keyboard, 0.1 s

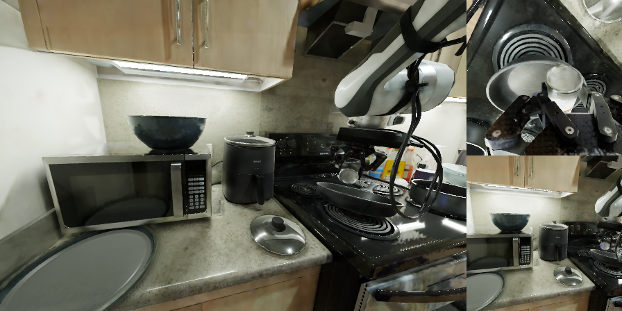R 401 158 479, 10 96 25, -80 -7 60, 51. Camera 335, 1 21 98, 100 -3 0

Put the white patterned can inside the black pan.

> d5 f4 w2 l1 x40
